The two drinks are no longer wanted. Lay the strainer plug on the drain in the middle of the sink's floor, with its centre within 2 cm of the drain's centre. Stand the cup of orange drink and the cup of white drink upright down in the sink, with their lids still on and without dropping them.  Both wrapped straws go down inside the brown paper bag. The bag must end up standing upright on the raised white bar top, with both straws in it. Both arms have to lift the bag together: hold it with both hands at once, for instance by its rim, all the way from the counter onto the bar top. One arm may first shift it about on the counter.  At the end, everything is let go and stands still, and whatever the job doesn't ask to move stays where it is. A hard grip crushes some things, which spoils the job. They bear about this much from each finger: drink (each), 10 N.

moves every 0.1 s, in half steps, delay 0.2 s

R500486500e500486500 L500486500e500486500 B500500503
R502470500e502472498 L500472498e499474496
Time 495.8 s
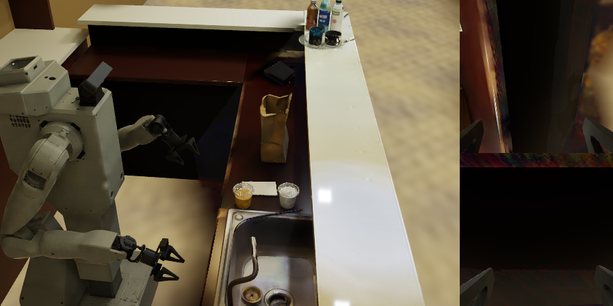C535 R455850565592537486486497401089e299838593 L457815695562578493423562511089e350836746 E500538

R502458500e502460498 L500460498e499460496
R502454498e502454498 L500454498e500456498
R502452498e502454498 L498454498e500454498
R502452500e502454498 L500454498e500454498
R500454500e500454500 L500454498e500454498
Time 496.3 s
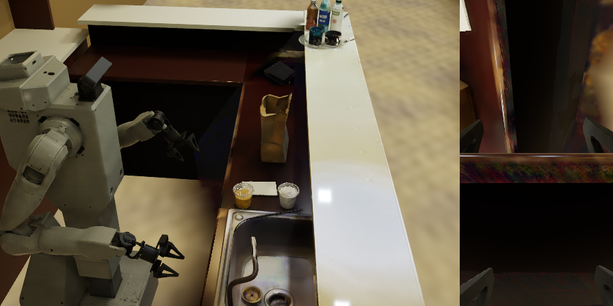C535 R455844565592537486486497401089e299832593 L457809695562578493423562511089e350830746 E500538

R500454498e500454498 L500454498e500454498
R502452498e502454498 L500454498e500454498
R502452500e502454498 L498454498e500454498
R502452500e502454500 L498452498e500454498
R500454500e500454498 L500452498e500454498
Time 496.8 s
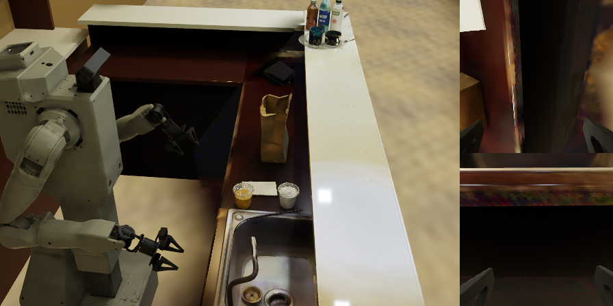C535 R455835565592537486486497401089e299823593 L457800695562578493423562511089e350821746 E500538

R500454500e500452498 L500454498e500454498
R500454498e500454498 L500454498e500454498
R502452498e502454500 L500454498e500454498
R502452500e502454500 L500454500e500454498
R502452500e502454498 L498454500e498454498
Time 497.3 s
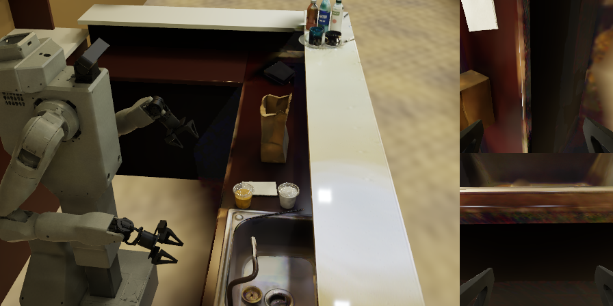C535 R455827565592537486486497401089e299815593 L457792695562578493423562511089e350814746 E500538

R502452498e502454498 L498454498e498454500
R502452498e502454498 L500452498e500454500
R502452500e502454498 L500452500e500454498
R500452500e500454498 L500454500e500454498
R500452500e500454500 L498454498e498454498
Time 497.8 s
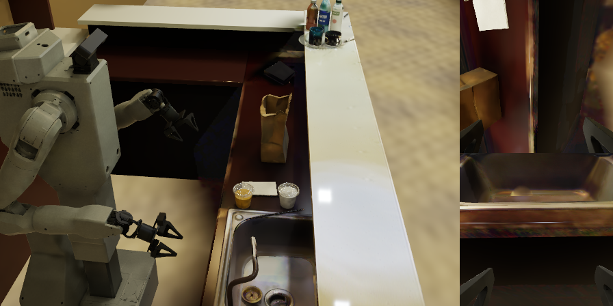C535 R455818565592537486486497401089e299805593 L457782695562578493423562511089e350804746 E500538

R500454500e500454500 L500454498e500454500
R502454500e502454498 L500454500e500454500
R502454498e502454498 L500454500e500454498
R502452498e502454498 L500454498e498454498
R500452498e500454498 L500454498e500454498
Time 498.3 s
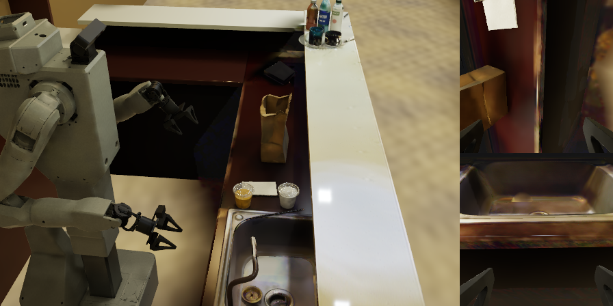C535 R455810565592537486486497401089e299798593 L457775695562578493423562511089e350796746 E500538

R500452500e500454498 L498452500e500454500
R502454500e502454500 L500454500e500454498
R502454498e502454500 L500454498e500454498
R502452498e502454498 L500454498e500454498
R500452500e500454498 L500452498e500454500
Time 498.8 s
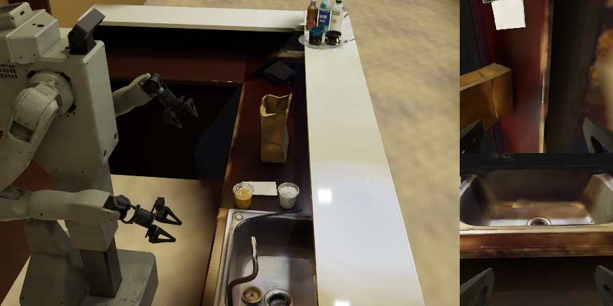C535 R455800565592537486486497401089e299788593 L457765695562578493423562511089e350786746 E500538

R500452500e500454498 L498454500e498454498
R502454500e502454498 L498454500e498454498
R502458498e502458498 L500460498e500458498
R502472498e502472498 L500472498e500472500
R500484500e500486500 L500484500e500486500
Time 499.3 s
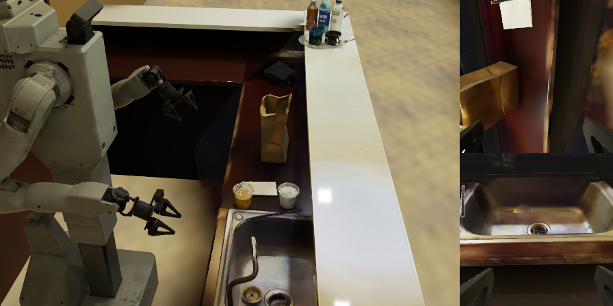C535 R455792565592537486486497401089e299781593 L457757695562578493423562511089e350779746 E500538

R500492500e500494500 L500494500e500494498
R502496500e502498498 L500496498e500498498
R502496500e502498498 L498496498e500498498
R502496498
R500496500
R500496500
hold
hold
hold
hold
hold
hold
hold
R500496500
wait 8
R500496500
hold
hold
hold
hold
hold
R502496502e502498500
R509496507e506500499
R516498516504500497500e512502498
R525496523505500495500e520506495
R535498536507498495500e525508495
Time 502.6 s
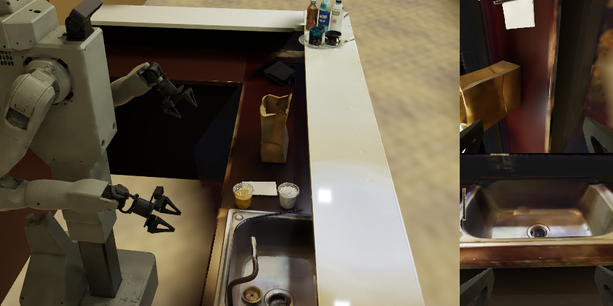C535 R456790565592537485485497401089e299778593 L457755695562578493423563511089e350776746 E500538

R542496541509498495500e533510493
R547494548509498495500e539512493
R552494556509496495500e543514490
R557494563511496494500e549514489
R559494567511498494500e553514489
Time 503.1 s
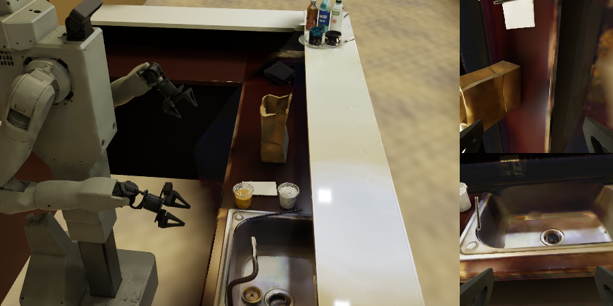C535 R464791575593535489487505401089e306781592 L457755695562578493423563511089e350776746 E500538

R561494575511496494500e557514488
R559494581512494496500e561514486
R559494581510496497500e563512486
R558494585510496497500e567512485
R554496590510494499500e569510485
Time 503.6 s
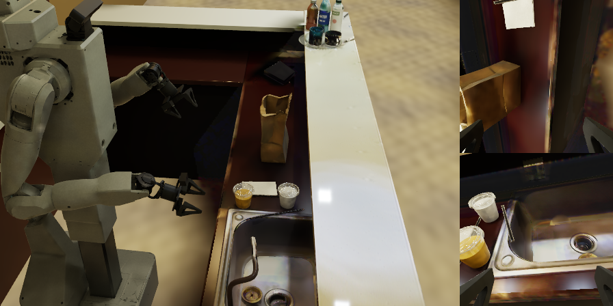C535 R479792597594533497491517402089e320785589 L457755695562578494423563511089e350776746 E500538

R550500590508494501500e570508482
R548500588506496501500e572506482
R544502587504496503500e574504482
R538506584503494504500e574500482
R535508578501494504500e572498480
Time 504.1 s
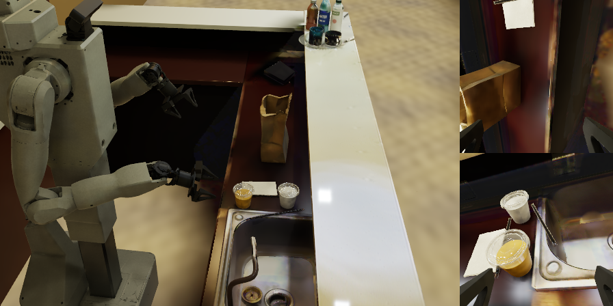C535 R488793619594534503494524403089e334787586 L457755695562578494423563511089e350776746 E500538

R528514573497496506500e572496480
R525518567495498507500e572494480
R522518562495498507500e570492480
R519520552493498507500e568488481
R516524542491498507500e566488479
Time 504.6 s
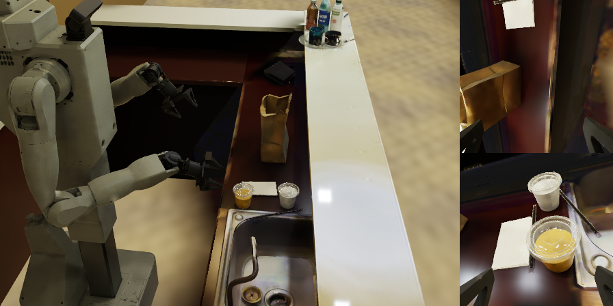C535 R494798639591540507497523403089e350788582 L457755695562578494423563511089e350776746 E500538

R515524534491500505500e562486480
R513526524489500506500e560484480
R511526519487500506500e556484482
R510526511487502506500e552482483
R509524505489502506500e548482483
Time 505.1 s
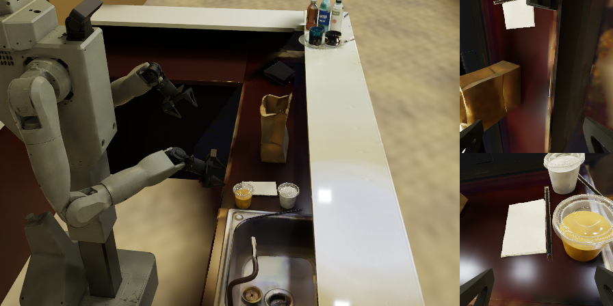C535 R495807651588548504497514401089e365785578 L457755695562578494423563511089e350776746 E500538

R510522499489502506500e544482484
R509520493488504504500e539484487
R509518491488504504500e535484487
R507514493492502503500e529486490
R507510493494502501500e523488491
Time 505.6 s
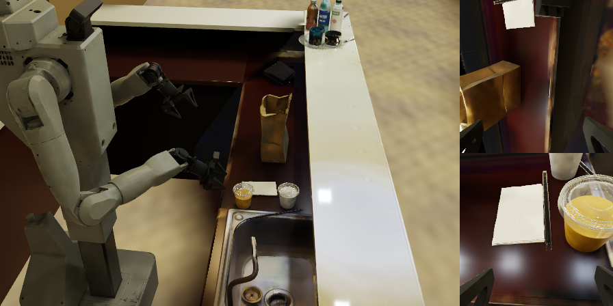C535 R496814652585552498495506400089e374783575 L457755695562578494423563511089e350776746 E500538

R505504491494502501500e517490494
R503502494e510492497
R503498496e506494499
hold
hold
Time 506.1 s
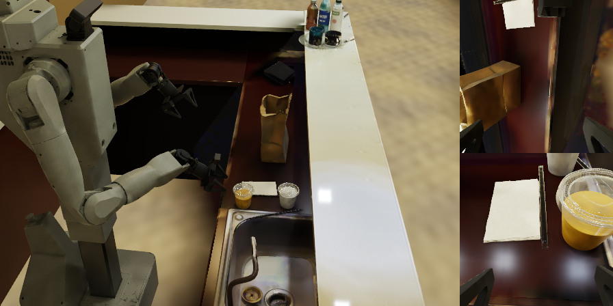C535 R496816652585553495493502400089e378781573 L457755695562578494423563511089e350776746 E500538

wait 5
R504500499500502500495
R508504499500502500495
R510506501500500500492e478508531
R512502502500500500492e469512538
R505506507502500502492
R496516513500498502492
